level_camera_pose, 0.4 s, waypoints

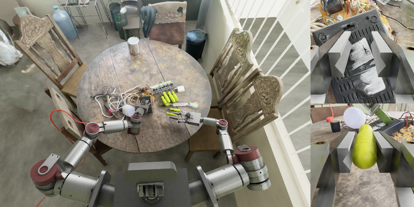R 108 1186 601, -95 16 27, 28 0 96, 21. L -88 1208 735, 11 65 75, 97 9 -23, 25. Camera 1276, -1 86 51, 100 1 0
R527797400405516527528500596021 L478802434511565575597509477025

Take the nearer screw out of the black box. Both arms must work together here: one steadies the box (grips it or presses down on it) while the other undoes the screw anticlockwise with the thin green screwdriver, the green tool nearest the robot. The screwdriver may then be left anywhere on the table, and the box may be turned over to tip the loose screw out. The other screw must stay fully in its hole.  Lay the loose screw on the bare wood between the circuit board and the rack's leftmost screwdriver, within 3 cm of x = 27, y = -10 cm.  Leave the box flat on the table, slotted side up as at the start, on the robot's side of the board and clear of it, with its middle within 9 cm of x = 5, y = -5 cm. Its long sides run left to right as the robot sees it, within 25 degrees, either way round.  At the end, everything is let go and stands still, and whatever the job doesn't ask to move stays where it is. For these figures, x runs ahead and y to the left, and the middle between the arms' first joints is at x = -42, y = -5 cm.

R527797400405517527528500596000 L478804427511566574598507479024
